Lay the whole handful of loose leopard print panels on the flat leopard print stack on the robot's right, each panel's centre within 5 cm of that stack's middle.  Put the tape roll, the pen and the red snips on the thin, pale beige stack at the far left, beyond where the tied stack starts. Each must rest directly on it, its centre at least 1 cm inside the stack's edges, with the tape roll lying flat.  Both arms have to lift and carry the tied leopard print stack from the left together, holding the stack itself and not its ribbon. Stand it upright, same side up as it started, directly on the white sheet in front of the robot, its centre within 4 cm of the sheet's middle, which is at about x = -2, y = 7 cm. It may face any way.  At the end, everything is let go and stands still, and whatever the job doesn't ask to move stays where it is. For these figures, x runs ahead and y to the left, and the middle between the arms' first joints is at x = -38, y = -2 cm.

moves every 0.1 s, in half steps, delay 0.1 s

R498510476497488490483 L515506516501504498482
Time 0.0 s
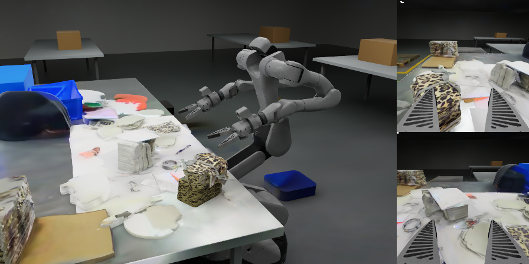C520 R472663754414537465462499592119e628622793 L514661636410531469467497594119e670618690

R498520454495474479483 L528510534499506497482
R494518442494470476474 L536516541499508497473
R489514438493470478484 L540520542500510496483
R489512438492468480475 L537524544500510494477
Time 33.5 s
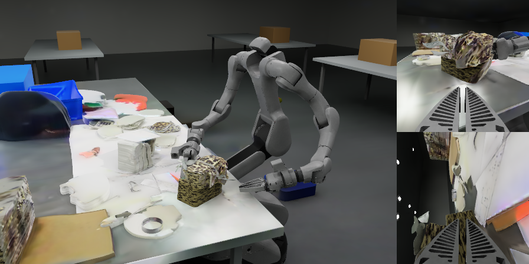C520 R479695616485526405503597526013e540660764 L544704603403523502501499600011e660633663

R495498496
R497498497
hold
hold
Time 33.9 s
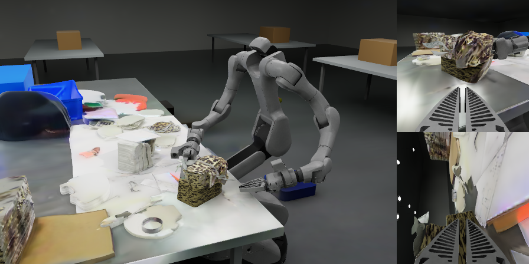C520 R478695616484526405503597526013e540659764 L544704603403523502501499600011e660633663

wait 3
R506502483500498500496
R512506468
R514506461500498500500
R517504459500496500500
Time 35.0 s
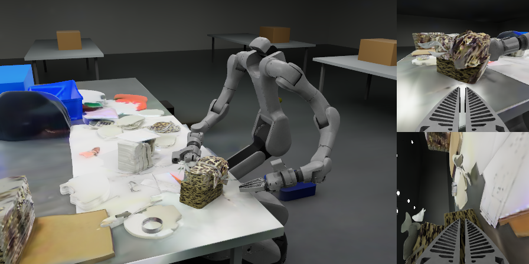C520 R483697604491526404500597526007e536655754 L544704604403523502502499600011e660633663

R540494459500478500500
R542494460500480500500
R543494465499480497500
R542494466499480497500
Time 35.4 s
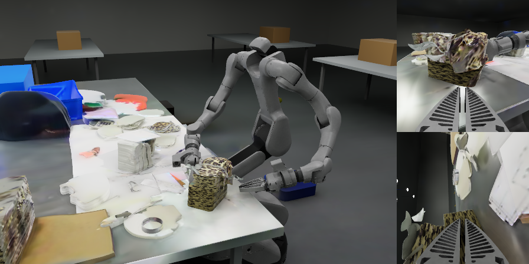C520 R490697596503526404496596526007e530649745 L544704604403523502502499600011e661632662

R529494479500486500500
R517494489500494500500
R496494522 L486502503
R480496550 L475504506
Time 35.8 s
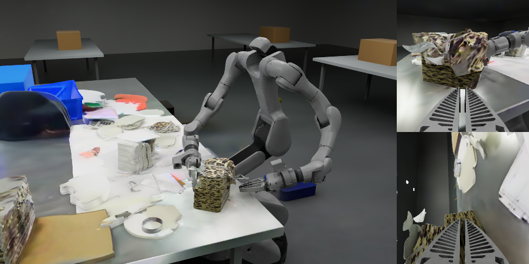C520 R493696593510526404494597525007e526644740 L544704604403523502501499600011e661632661

R470504564 L468504507501502503500
R471508568501498503500 L466504507
R473506573501498509500 L464506506
R475508568501498509500 L466506505
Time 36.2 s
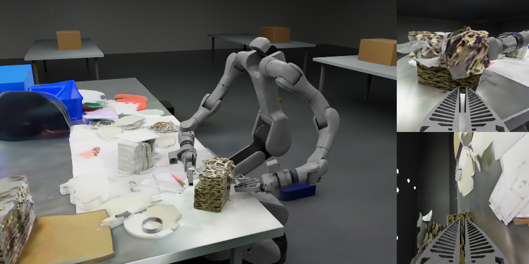C520 R488694604510526404491597525007e524649750 L538705605402522502502498600011e659634661

R487512565501494520500e502520554 L462502510
R493510566500490530500e502520558 L457502514
R501508566499490532500 L455500518
R498510570499490532500 L456500520
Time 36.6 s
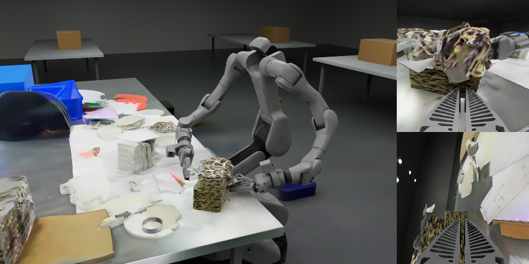C520 R484694616510527404473594523007e523652761 L531705607403522502502498600011e657636660

R497510565498492533500 L458500521
R494510562500492534500 L458500523
R504510553500492534500 L460500522
R508508548500492534500 L461500520
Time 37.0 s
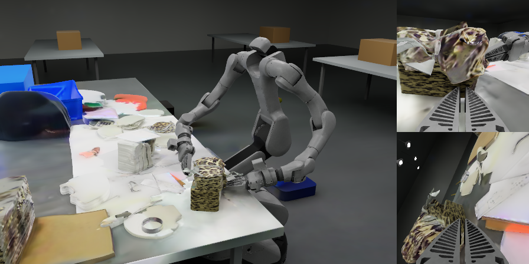C520 R483694628510528405449584519007e522654775 L523705611403522502502498600011e655638661

R519508537498490533507 L472500513
R521508529498490533507 L484500509
R522506521498492529510 L522496504
R520504516499494525507 L554492503
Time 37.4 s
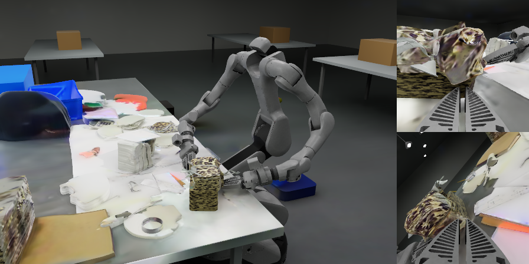C520 R486695634509529405428568514014e523655784 L519705613402522502502498600011e655639662

R521506512501496522500 L569490498
R519506511501496522506e518506520 L568492489503500499500
R520508514500494523506 L570492479
R519504513499494521500 L561492478503500497500
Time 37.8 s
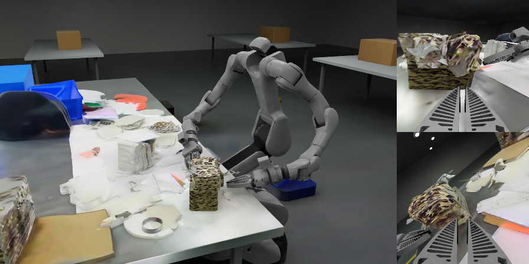C520 R490695635508531405417554511022e525655788 L532703611402522503502497600011e659634663

R519504511499494521507 L542494460507500494500e515474471
R521506512498494523507 L528496442511500493500
R521506512499494521500 L522496440509500493500
R521506512499494521507 L512492438512500491500
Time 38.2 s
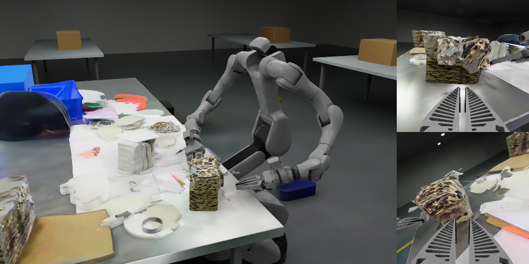C520 R493695637507531405408539506029e527655792 L541701602403525503501492600011e662629658

R519504511500494523506 L503490433517500489500
R519504511501494522500 L502490437517500489500
R520504514499494525507 L494486440522498487500
R526506516499492532507 L488482440530498483500
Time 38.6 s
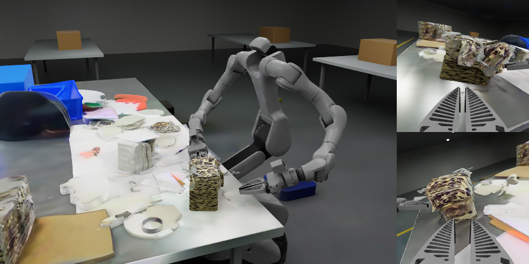C520 R497695639506531405403522501035e527655796 L542699589405531505499480598011e660625647

R528506517498492533509 L482480444532498482500
R526504516498492533507e519500524 L480480450533498480500
R517504513499496519500e516502514 L480480454531498479500
R508504507 L479478454530498481500
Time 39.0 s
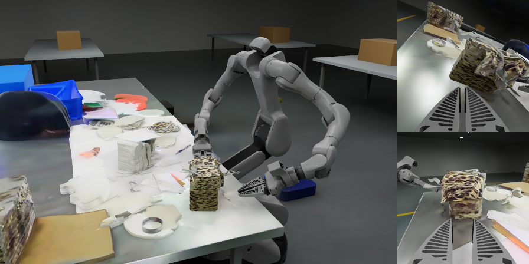C520 R502695641505531405400499494045e529654800 L540695579409541511492458591011e655618633

R497504503 L470476453532498482500
R495504502 L460472451532498482500e418448410
R497504503 L448472457528500482500e406448414
R497502503 L446474461523500485500
